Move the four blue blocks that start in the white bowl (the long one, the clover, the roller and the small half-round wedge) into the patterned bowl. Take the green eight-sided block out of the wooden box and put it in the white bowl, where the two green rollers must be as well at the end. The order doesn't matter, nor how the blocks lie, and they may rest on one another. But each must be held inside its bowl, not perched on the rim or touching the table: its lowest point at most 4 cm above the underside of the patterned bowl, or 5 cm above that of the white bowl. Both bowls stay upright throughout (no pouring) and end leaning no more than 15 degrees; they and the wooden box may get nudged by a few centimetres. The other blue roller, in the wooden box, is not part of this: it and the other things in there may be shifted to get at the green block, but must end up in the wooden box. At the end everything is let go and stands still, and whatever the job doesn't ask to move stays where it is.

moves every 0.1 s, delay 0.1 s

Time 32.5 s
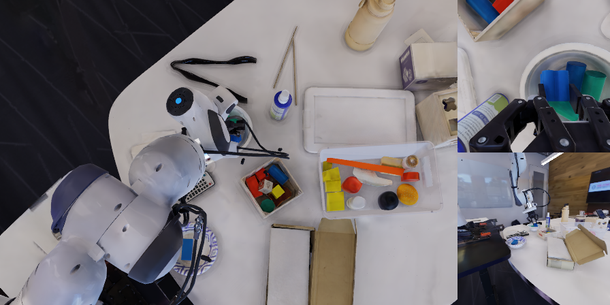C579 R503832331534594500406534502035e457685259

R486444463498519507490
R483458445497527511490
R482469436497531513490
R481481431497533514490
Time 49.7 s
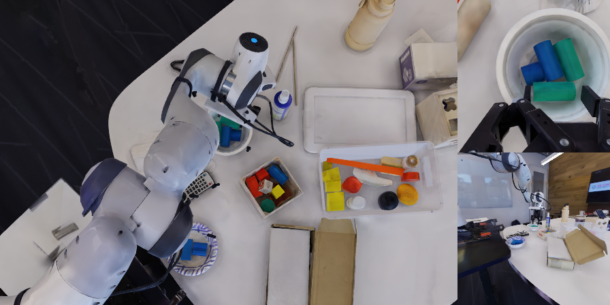C579 R502838341485594470410500544067e458719268

R499507500
R499507500499497501500
R499507500499497500500
R499506500499497500500
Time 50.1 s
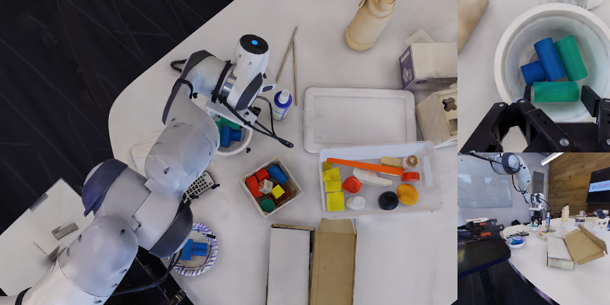C579 R502841341485594470410500544067e458721268

R499506500499497500500
R499507500
R500505500
R499504498
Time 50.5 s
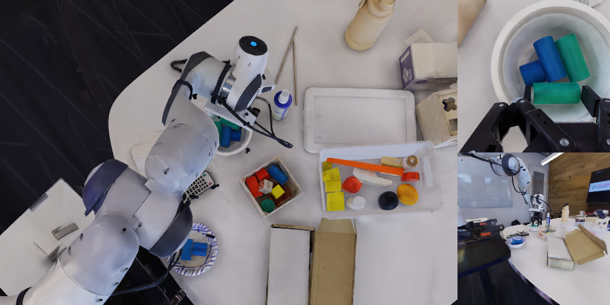C579 R501843341485594470410500544067e458723268

R497503496
R498501496
R498500497
R498499497
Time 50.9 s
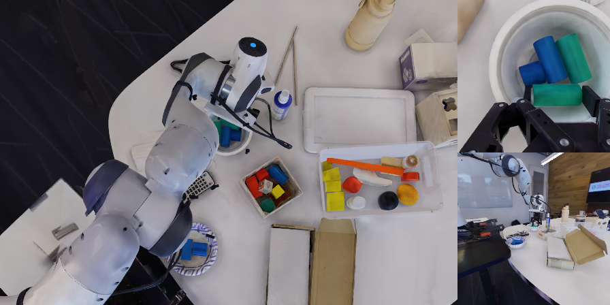C579 R501845341485594470410500544067e458724268

R498499497
R498499497
R498499497
R498499497
R499498497
R500497497
R501496498
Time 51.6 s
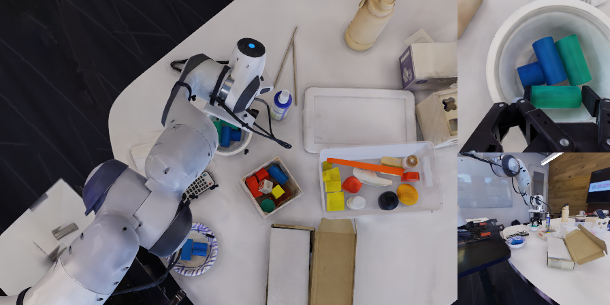C579 R500845340485594470409500542067e458724268

R501495498
R500496499
R499497499
hold
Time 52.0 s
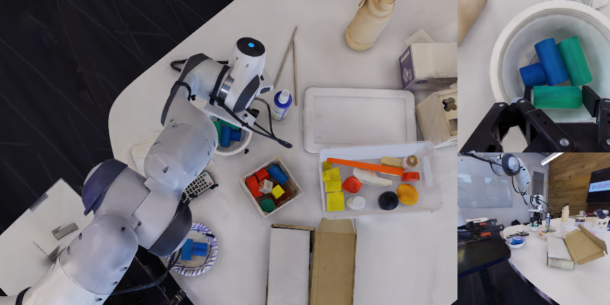C579 R501844340486594469409500542067e458723268

hold
hold
hold
hold
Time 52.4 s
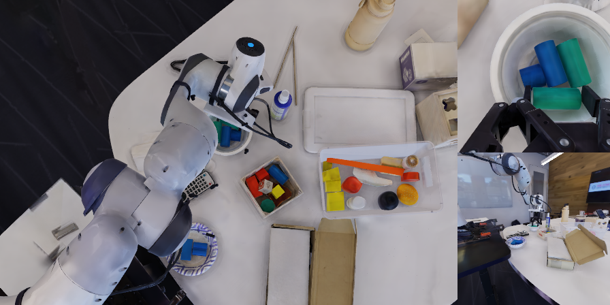C579 R501844339486594469409500541067e458722268

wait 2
R500501501500501501460
R500501501500501501460
R500501501500501501460
R500501501500501501460
